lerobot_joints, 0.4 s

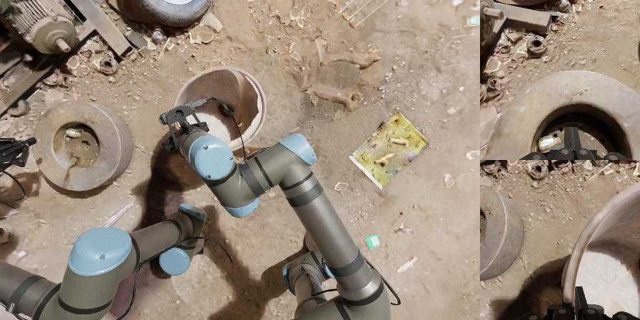R joints 121 -78 76 -112 -74 9, 479 216 390, 22 43 -88, 45 -84 -30, 7. L joints -20 -106 -77 -97 57 109, 457 738 307, 46 -36 -81, -59 -80 2, 0. Camera 451 17 1110, -8 4 -100, -1 -100 -4
{"right_j1.pos": 120.5, "right_j2.pos": -77.7, "right_j3.pos": 76.4, "right_j4.pos": -112.0, "right_j5.pos": -74.1, "right_j6.pos": 9.0, "right_grip.pos": 8, "left_j1.pos": -20.1, "left_j2.pos": -106.2, "left_j3.pos": -77.5, "left_j4.pos": -97.3, "left_j5.pos": 57.3, "left_j6.pos": 108.8, "left_grip.pos": 0}

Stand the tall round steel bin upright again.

{"right_j1.pos": 121.6, "right_j2.pos": -76.9, "right_j3.pos": 75.6, "right_j4.pos": -112.1, "right_j5.pos": -75.8, "right_j6.pos": 9.5, "right_grip.pos": 0, "left_j1.pos": -20.1, "left_j2.pos": -106.2, "left_j3.pos": -77.5, "left_j4.pos": -97.3, "left_j5.pos": 57.3, "left_j6.pos": 108.8, "left_grip.pos": 0}
